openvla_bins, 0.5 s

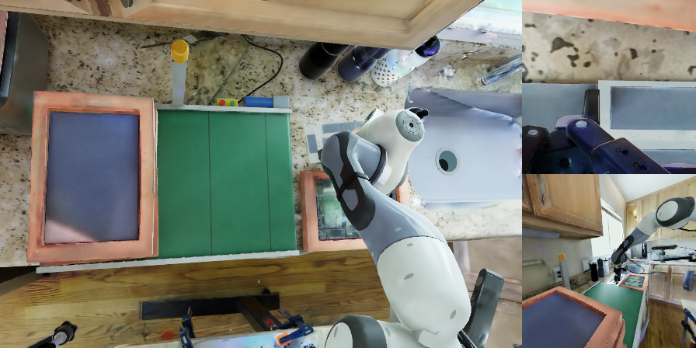R 212 -53 1024, -25 13 96, -96 12 -27, 72. Camera 934, 24 -13 -96

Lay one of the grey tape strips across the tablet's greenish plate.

130 126 123 128 128 127 39
